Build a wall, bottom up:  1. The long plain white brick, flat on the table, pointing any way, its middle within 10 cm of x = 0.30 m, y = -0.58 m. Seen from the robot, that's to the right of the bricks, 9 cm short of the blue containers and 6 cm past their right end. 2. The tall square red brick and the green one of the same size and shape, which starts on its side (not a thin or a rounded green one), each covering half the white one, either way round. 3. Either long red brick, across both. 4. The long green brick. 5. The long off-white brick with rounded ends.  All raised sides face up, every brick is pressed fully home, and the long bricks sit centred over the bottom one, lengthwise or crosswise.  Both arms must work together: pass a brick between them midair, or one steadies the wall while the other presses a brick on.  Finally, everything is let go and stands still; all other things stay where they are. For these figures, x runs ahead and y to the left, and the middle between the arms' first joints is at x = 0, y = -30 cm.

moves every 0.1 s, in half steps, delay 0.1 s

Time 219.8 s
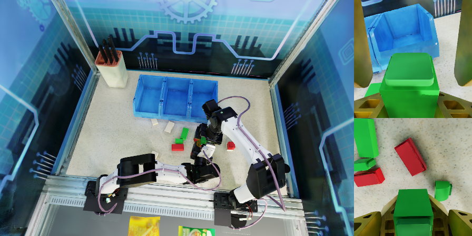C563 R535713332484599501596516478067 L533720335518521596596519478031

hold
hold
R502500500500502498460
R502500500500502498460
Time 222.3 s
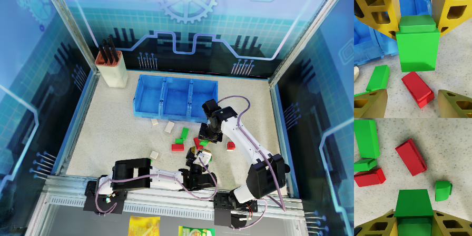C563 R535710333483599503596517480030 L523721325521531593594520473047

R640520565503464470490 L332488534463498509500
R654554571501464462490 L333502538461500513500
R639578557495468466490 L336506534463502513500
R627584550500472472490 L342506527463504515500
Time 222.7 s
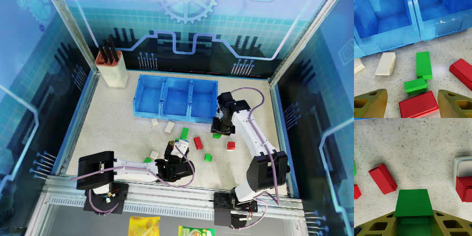C563 R556714343496600503599505489031 L497719333517547586595515473047

R594578526501480482490 L371500523473502510500
R568574502497486488490 L397498517481502510500
R544558494495490492490 L438506503487504509500
R534544495496492494490 L463512493491506511500
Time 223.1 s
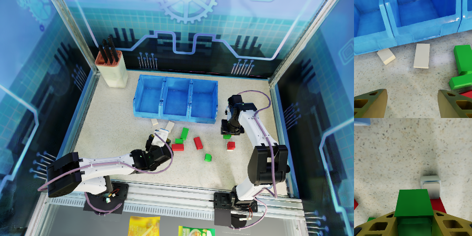C563 R567724344501600503600499495031 L480716338515556582596512474047

R532532495496496496490 L481510490493506511500
R531530491496498496490 L481508490497502508500
R526524494496498496490 L481506492497502508500
R520516496496498496490 L481504494499500506500
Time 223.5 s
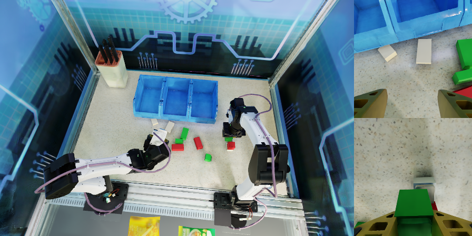C563 R569728342501600502600499495031 L480718338516558580595513471047

R516510501 L484502495
R516508501 L488500497
R516510501 L494498499
R516510501
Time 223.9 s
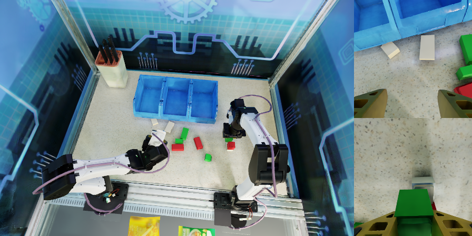C563 R569728342501600503600499496031 L478718337515559580594515471047

R514508499
R508508499
R504508500
R502506500
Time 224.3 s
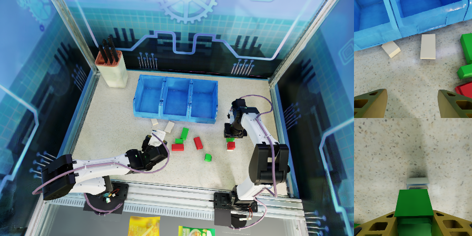C563 R571728342502600502600498496031 L478718337515559579594515471047

hold
hold
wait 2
R502502500496500500507
R506504498494500500500
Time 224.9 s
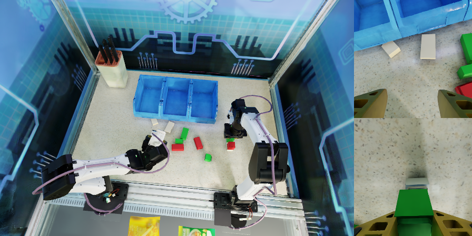C563 R571729342503600501600497497031 L478718337515559579594515471047

R508504499492500501500
R508498501494500502500
R504494502
R500492500
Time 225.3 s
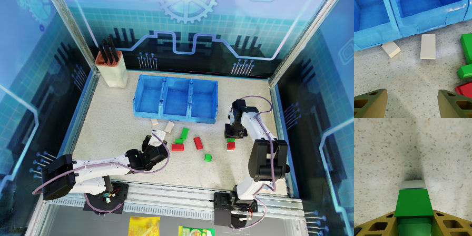C563 R573731343503600498600497496031 L478718337515559579594515471047

R496492498
R496492498
R496492498
R496492498
R496492496
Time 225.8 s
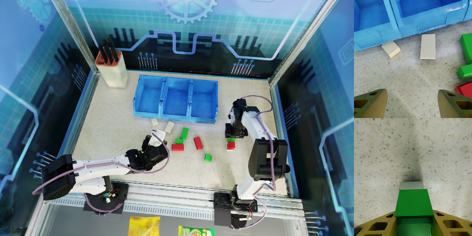C563 R573731343503600499600497496031 L478718337515559579594515471047

R495496492
R495498492
R496500494
R496500498
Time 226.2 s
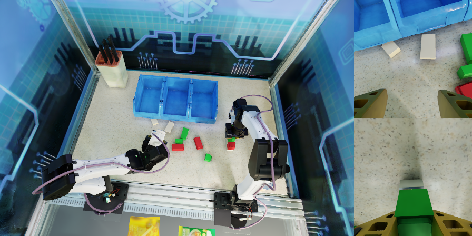C563 R573730342502600497600497497031 L478718337515559579594515471047

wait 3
R494502502506498500500
R492502503510498499500
R494502500508498499500
R496502498508500499500
R496500500508500499500
